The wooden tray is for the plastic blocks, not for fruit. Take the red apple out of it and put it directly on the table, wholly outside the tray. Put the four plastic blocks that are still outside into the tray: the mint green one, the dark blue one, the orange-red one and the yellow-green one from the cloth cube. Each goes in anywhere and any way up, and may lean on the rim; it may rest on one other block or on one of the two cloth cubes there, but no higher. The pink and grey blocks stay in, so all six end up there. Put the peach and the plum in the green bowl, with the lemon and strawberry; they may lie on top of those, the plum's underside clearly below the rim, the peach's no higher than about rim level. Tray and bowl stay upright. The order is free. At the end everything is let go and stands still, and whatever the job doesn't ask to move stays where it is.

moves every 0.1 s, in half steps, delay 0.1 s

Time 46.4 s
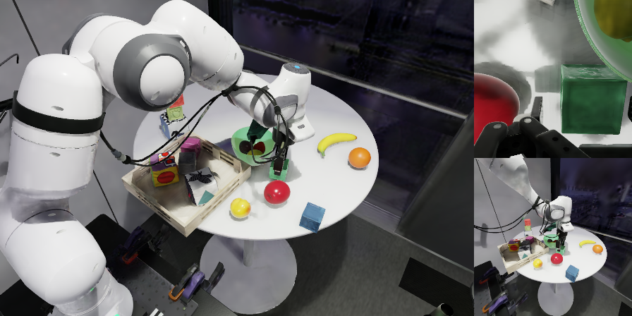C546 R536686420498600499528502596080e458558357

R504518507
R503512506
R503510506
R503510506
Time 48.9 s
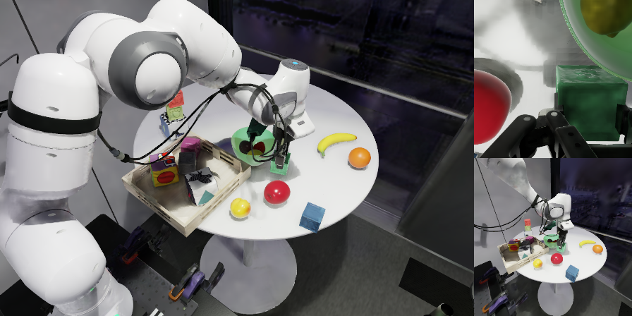C546 R537681423501600502528498596045e457555355

R471362477
R452358468493500501490
R430386458493494501490
R415416451494488500490
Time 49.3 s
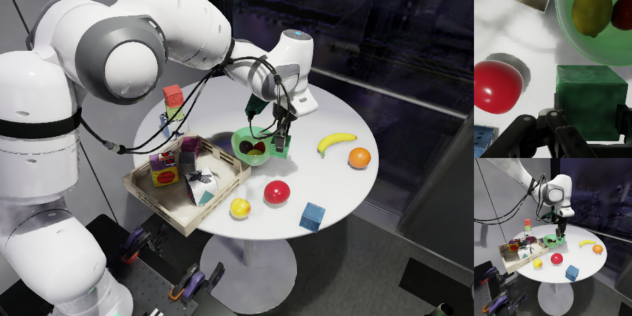C546 R534661422500600503528497596045e451548348

R405444443494484500490
R423468448494486500490
R419478447494482500490
R416484446494476500490
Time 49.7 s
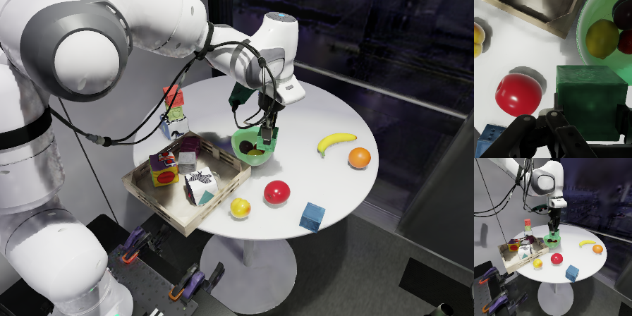C546 R523653418500600502524498597045e442542340

R409486445496470498490
R424488452496472498490
R423488454497470497490
R422490452500468497490
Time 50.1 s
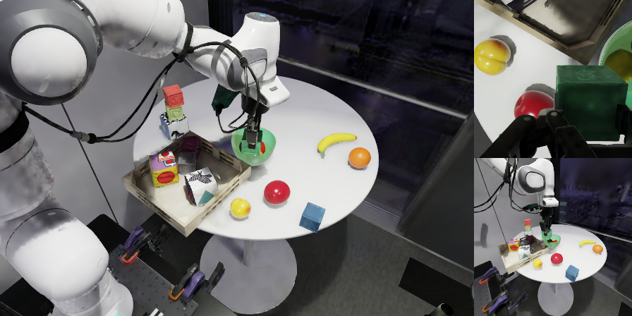C546 R511651413499600500514500599045e436538333

R415492451500464497490
R430492458502470496490
R428490457500470494490
R426490457502468493490
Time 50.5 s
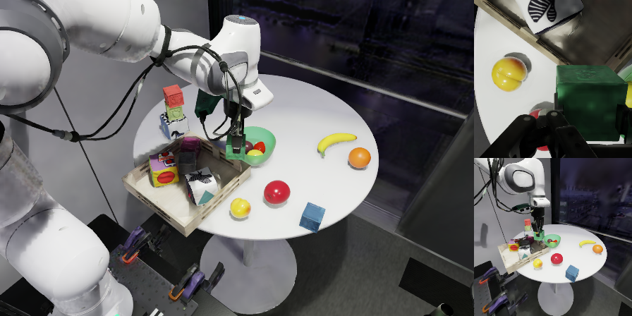C546 R499651407498600500502500600045e429535325

R417492453503464494490
R433492461503470494490
R431492460502468496490
R428492457502468496490
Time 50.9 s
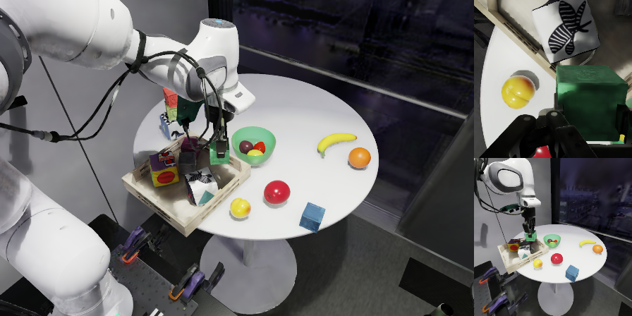C546 R488651403498600500490500599045e423534317

R421494455500464494490
R435494461502470493490
R434500460502472493490
R431508460503472494490
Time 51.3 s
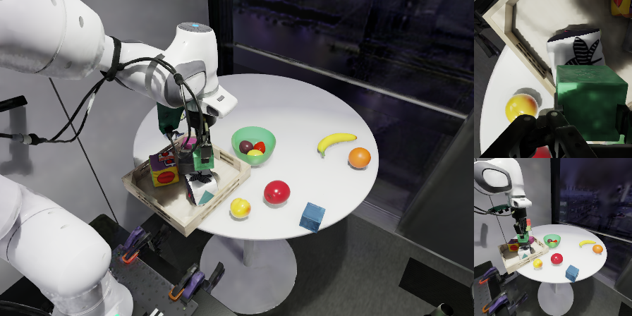C546 R478651398498600499479500598045e418534310

R424516458503472494490
R441512465503476494490
R445528469503482494490
R452542474504488496490
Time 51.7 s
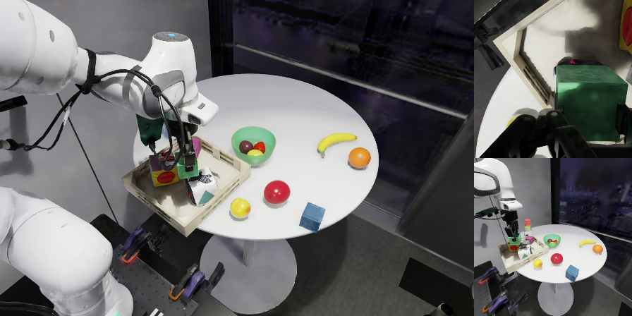C546 R466655393498600499468501595045e413535301

R449560473503490497490
R461548481503494497490
R474558489
R485566498
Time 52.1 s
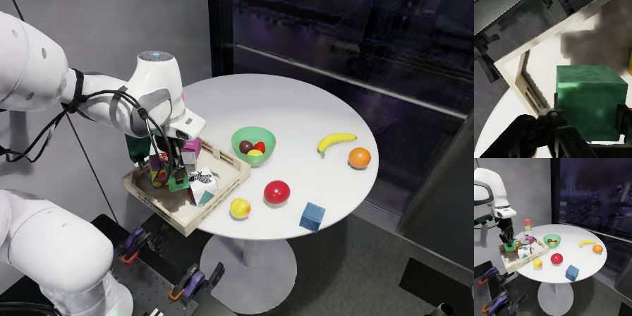C546 R459663389499600499465501593045e411536299

R490578501
R493572504
R495570507
R499562511
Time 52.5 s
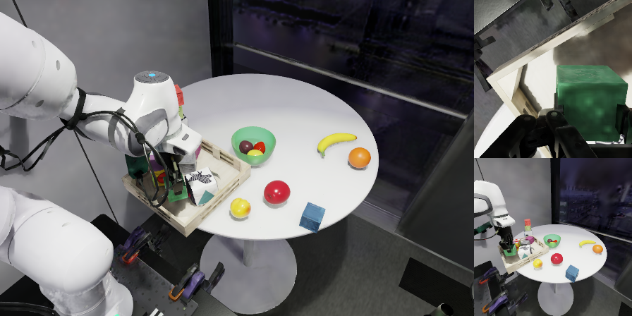C546 R458673387500600501464500593045e414535304

R501554513
R499548511
R499540511
R499534511
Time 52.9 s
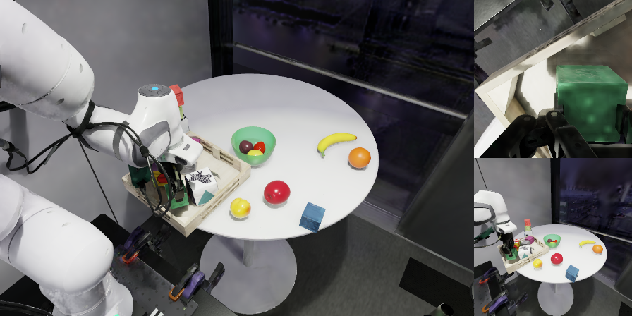C546 R458680387500600500464500593045e418534312

R499528511
R499526511
R501524510
R501524510
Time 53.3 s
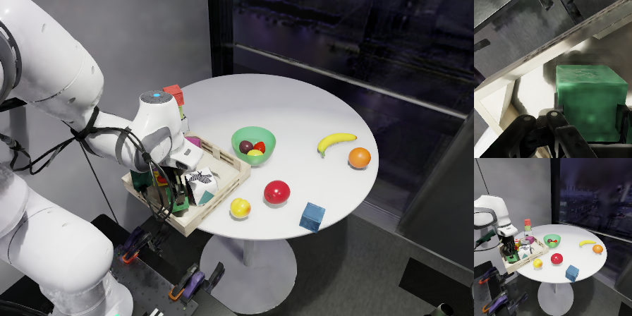C546 R457684387500600500464500593045e420534316

R500518508
R500514508
R501508510
R501504510
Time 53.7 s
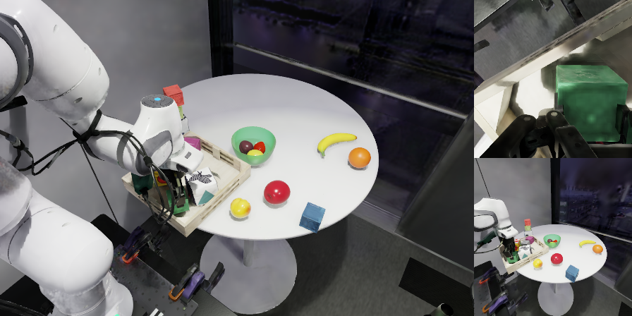C546 R457686387500600500464500593045e421534319

R501502510
R501502510
R502502509
R503502506
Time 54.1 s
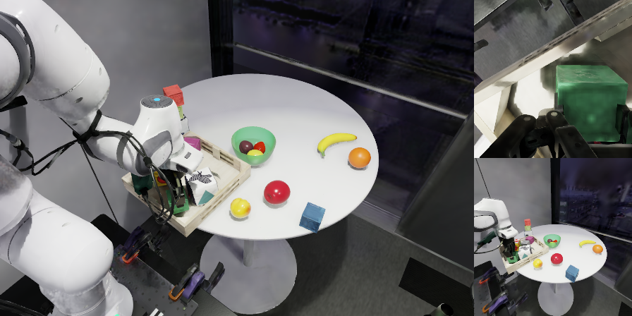C546 R457687388500600500464500593045e422534320

R503500506
R504500504
hold
hold
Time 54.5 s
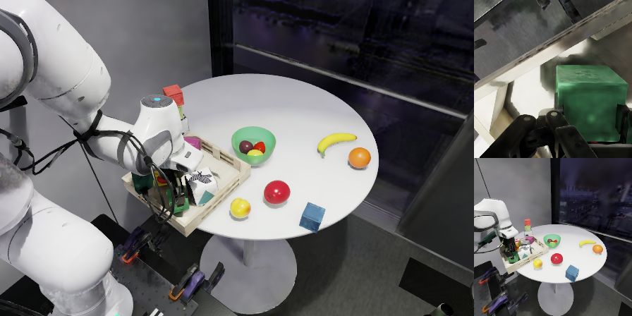C546 R457687389500600501464500593045e422534321

hold
hold
hold
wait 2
R499498499500498500520
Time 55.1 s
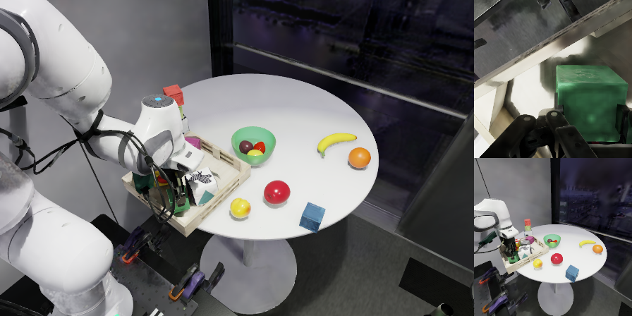C546 R458687389500600500464500593045e422534321

R499496499500498500520
R499472499500498500520
R499448499500498500513
R510404493500498500505
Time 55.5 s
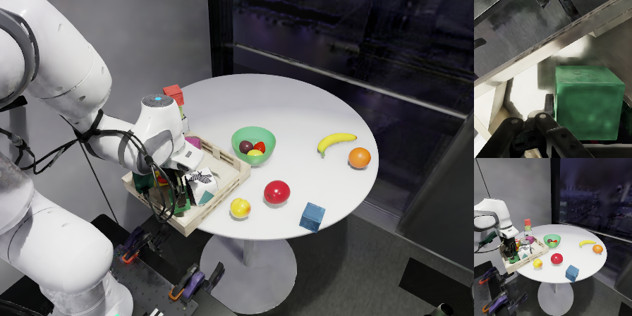C546 R458686389500600500464500593063e421534319

R520366490
R545372484500502500515
R565394476501502499514
R579424468500504500511
